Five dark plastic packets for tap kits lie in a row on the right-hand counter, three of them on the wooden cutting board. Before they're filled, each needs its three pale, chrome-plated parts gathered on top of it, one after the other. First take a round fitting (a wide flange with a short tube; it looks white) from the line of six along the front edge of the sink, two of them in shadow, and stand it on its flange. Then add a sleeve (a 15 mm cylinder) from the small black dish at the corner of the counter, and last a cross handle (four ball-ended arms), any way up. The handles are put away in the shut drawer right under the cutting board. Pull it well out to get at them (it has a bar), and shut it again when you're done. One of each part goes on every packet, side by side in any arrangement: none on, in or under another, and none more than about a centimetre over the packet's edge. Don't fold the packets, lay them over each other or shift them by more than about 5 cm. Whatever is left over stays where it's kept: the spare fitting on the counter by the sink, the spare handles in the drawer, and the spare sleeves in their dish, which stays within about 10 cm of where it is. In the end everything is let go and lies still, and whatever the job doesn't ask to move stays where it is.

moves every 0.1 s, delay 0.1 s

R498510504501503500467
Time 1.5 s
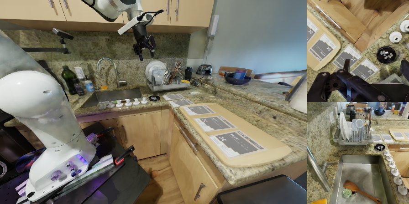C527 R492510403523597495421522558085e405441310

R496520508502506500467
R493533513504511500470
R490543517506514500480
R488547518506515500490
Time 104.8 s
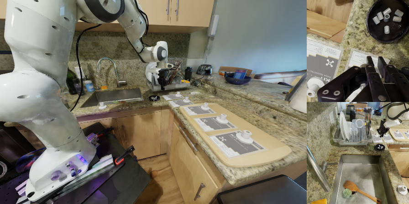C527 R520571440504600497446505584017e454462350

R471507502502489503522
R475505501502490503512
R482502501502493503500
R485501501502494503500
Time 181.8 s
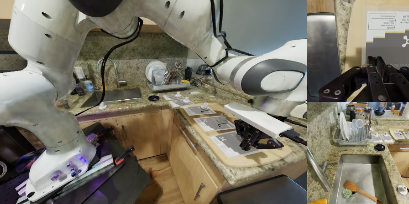C527 R589585308499600499480500598009e478475318

R500497501
R499497500
R499497499
R499497498
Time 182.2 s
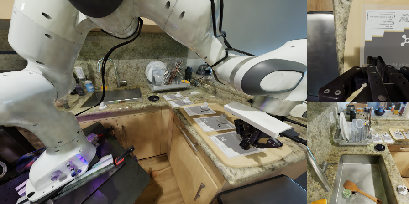C527 R589585309500600500480500598009e478475318

R499497498
R498497498
R498498499
R498498499
R498498499
R498499499
R498500499
R498500499500500501514
R498500499500500501512
R498500500500500501512
R498500500
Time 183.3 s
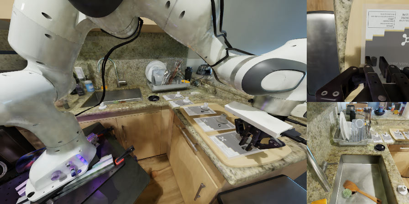C527 R590585309500600500480500598019e478475318

R498500500
R498500500
R498500500
R498500500
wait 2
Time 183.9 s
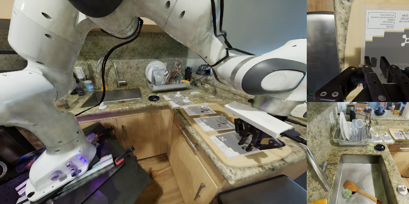C527 R589585309499600500480500598021e478475318

hold
R500490500
R500481500
R500462500
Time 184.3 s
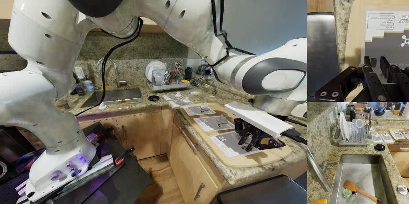C527 R589584309499600500480500598021e478474318

R499447501
R487450508498495499500
R475460514495491498500
R463480520493485497500
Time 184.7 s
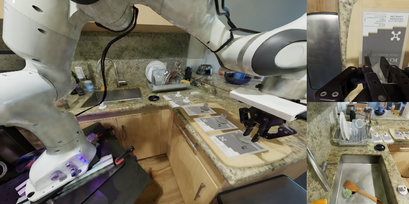C527 R589571310500600500478500598021e474470318

R453495525491482497500
R450503526491480496500
R448505526491480495500
R448504525492479495500
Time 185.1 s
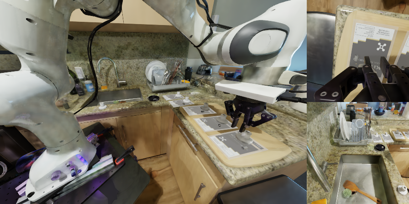C527 R579567316501600493463507593021e465461321

R448502524492479494500
R449501524492479494500
R450500525492479494500
R450500526493478494500
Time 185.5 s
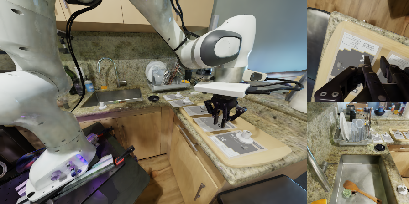C527 R566568323506599485446516583021e455453323

R451500527493478494500
R452500528494478494500
R453500528494479493500
R455504529494479493500
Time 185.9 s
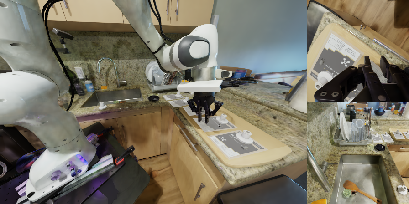C527 R554569330512597479430524568021e444448323

R456507530494480493500
R460514531494481492508
R465518531495482490508
R473523530495483485506
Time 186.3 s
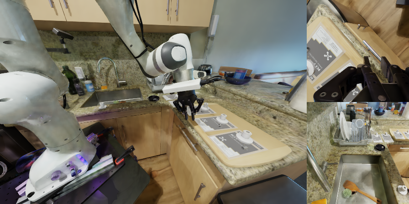C527 R543572337522594474419532549026e436445322

R478526528495483481500
R483528526496484479500
R487522523500489485500
R490526524500489485500
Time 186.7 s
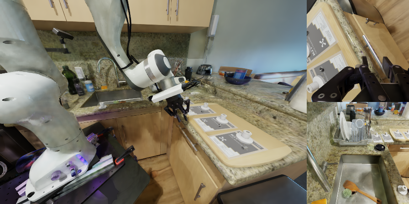C527 R537578343542586471419550531029e435445323

R496530524499488484500
R498536525498486481500
R498542525497485480500
R500543525496485479500
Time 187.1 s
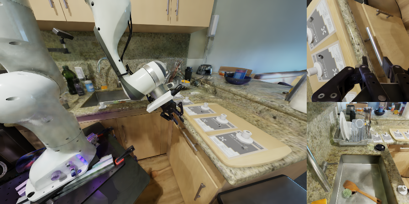C527 R536585346560576474426565517029e439446326

R501543526496485479500
R500540526497486481500
R498533522499489486500
R497530519499490489500
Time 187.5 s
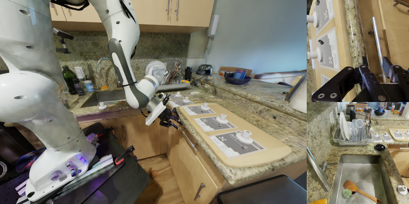C527 R537595351578559479440580502029e448452335

R497525516499491490500
R497522514499492491500
R495521513500492493500
R494518512501494496500
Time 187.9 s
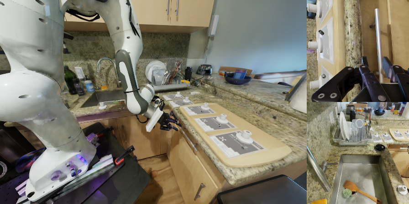C527 R539600353586549483450586494029e453457341

R494516511502495496500
R494515510502495496500
R494516511501494495500
R493518511501494496500
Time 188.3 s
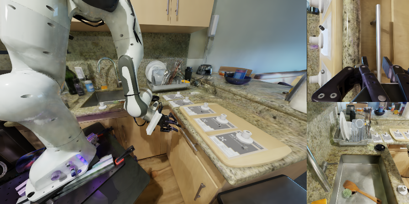C527 R539602354589544486455589491029e456460344

R492517510501495497500
R492515509502496499500
R493512509503497500500
R494509508503498500500
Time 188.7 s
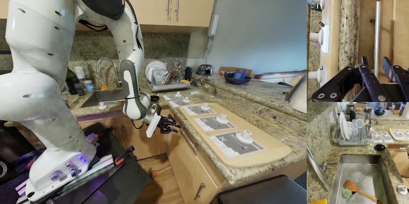C527 R539605355591540488459590488029e458463347

R494508508503498501500
R494508508503498501500
R494508507503498501500
R496506504
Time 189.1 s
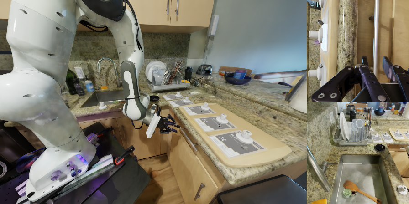C527 R538606356591540490459590489029e458463348

R498504501
R500501500
hold
hold
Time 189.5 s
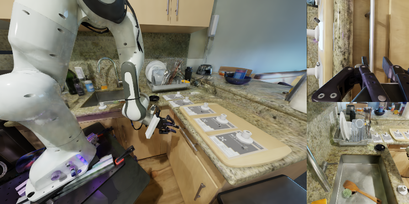C527 R537607357591541491458590490029e459464348

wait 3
R509503499
R518508498
R524513497
R526517494
R523518493
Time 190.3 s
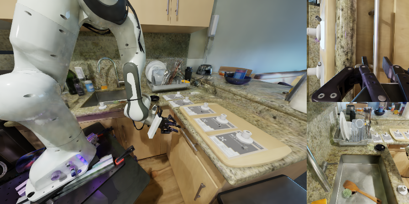C527 R541607358592540492460591490029e460466349

R518517494
R515515495
R512513496
R511512496500501503500
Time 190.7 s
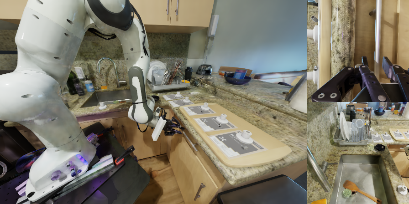C527 R546610357592539492461591489029e463469349

R509510496500501503500
R509510495500501503500
R509510495500501503500
R509510495500501503500
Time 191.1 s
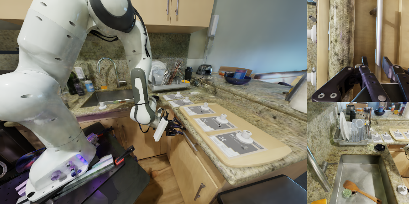C527 R549611357592538492461591489029e465471350

R507509495500501503500
R504508495500501503500
R503507496500501503500
R503506496500501503500
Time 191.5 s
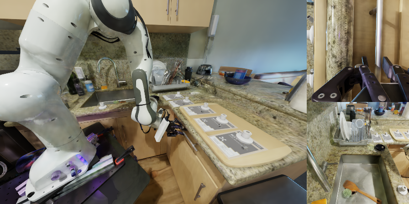C527 R550612357592538491461591489029e466472350

R503506496500501503470
R503506496500501503470
R503505496500501502474
R503502497499500501483
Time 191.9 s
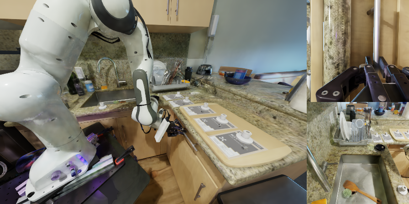C527 R550614357591540491459591490014e466472349

R504500497499500500488
R504500497499500500488
R504500497499500500488
R504500497
R504500497
R504500497
R504500497
R504500497
R504500497
R504500497
R504500497
R504500497
R504500497
R504500497
R504500497
R504500497
R504500497
R504500497
R504500497
R504500497
R496500496
R489500494
R481500492
R473500490
R461500487498500504490
R449500484497500509490
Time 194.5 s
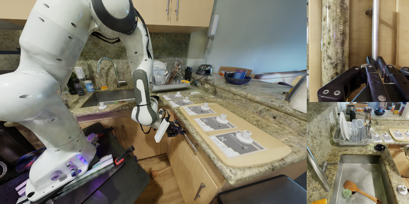C527 R549614356591541491459591490011e466472349

R440501482497501513490
R433501481496501516490
R430501480495501517490
R429501479494501518490
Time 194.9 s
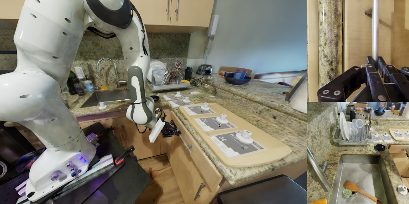C527 R539614354588547492452587489011e463467347

R429501479493501518490
R429501479493501518490
R430501479493501518490
R430501479493501518490
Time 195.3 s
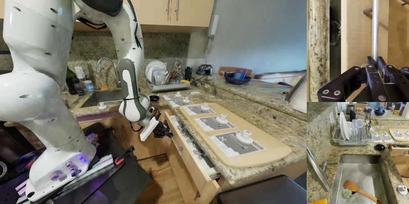C527 R526614351580559490440579486011e457461344

R430501479493501518490
R430501479494501518490
R431501479494501518490
R434501480494501517490
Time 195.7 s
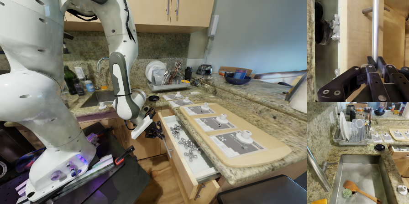C527 R512614348571569488430569484011e452456340

R444501482494501514490
R450501483495500512490
R456501484495500511490
R459501485496500510490
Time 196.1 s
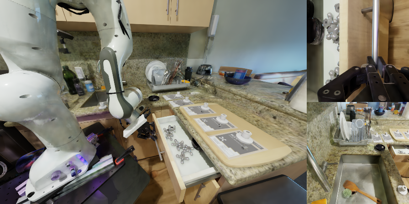C527 R502614346563576486423561482011e448453338

R462501486496501509490
R466501487496501508490
R468501487496501508490
R470501487496501507490
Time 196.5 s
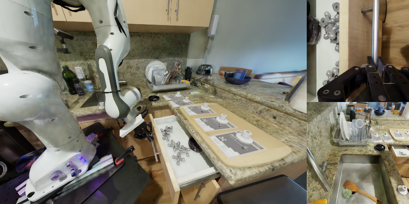C527 R497614345559579485420557481011e446451337

R470501487496501507490
R469501487496500508490
R470501487496500507490
R473501488497500506490
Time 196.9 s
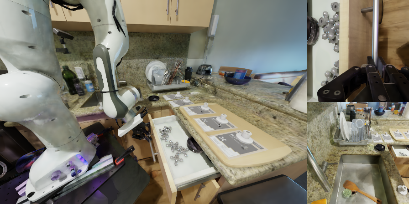C527 R494614344557581484418554481011e445451336

R476501489497501505490
R478501489497501505490
R480501490497501505490
R480501490497501504490
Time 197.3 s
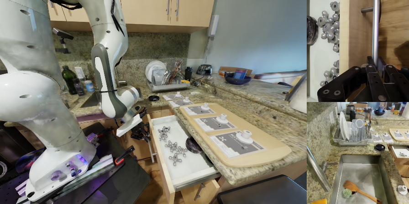C527 R492614344556581484417553480011e444450336

R482501490498501504490
R486501491498501503490
R490501492
R494501493
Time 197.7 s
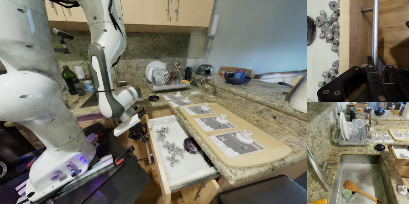C527 R489614343553583483416550480011e443450335

R497501494
R499501494
R500501494
R500501494
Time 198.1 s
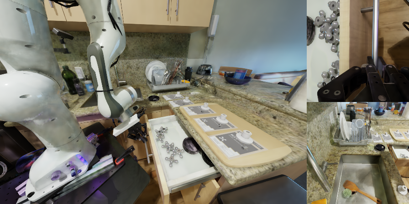C527 R488614343552583483415549480011e443450335

R500501494
R500501494
R500501494
R500501494
R500501494
R500501494
R500501494
R499500497
R499499499500500500490
R499499499500500500514
R499499499500500500513
R500499500500500500513
R504497501
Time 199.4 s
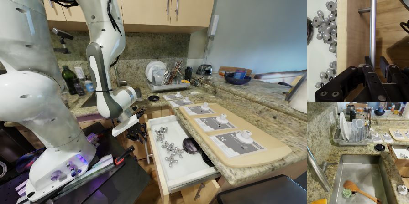C527 R486615342551584482415548480022e443449335

R506497503
R506497503
R506497503
R506497503
R506497503
R506497503
R506497504
R500489505
R494481506
